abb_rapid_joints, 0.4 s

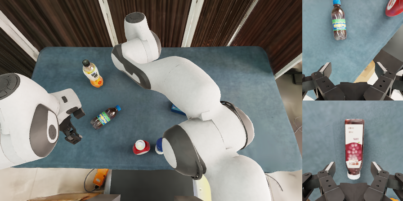R joints 15 54 11 -65 -10 118 101, 712 35 102, 0 0 -100, -87 50 0, 70. L joints 29 -34 -27 -155 -18 122 25, 361 259 251, 0 0 -100, -82 -58 0, 85. Camera 213 -26 863, 39 0 -92, 1 -100 0
T_ROB_R: MoveAbsJ [15.2,53.7,11.2,-64.8,-10.1,117.7,100.9], vmax, fine, tool0;
T_ROB_R: g_MoveTo 69.7;
T_ROB_L: MoveAbsJ [29.2,-34.3,-27.4,-154.8,-17.7,122.3,25.3], vmax, fine, tool0;
T_ROB_L: g_MoveTo 84.9;

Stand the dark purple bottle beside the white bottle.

T_ROB_R: MoveAbsJ [15.7,59.1,10.7,-64.3,-10.8,122.6,101.4], vmax, fine, tool0;
T_ROB_R: g_MoveTo 70.1;
T_ROB_L: MoveAbsJ [29.2,-34.3,-27.4,-154.9,-17.7,122.3,25.3], vmax, fine, tool0;
T_ROB_L: g_MoveTo 84.8;
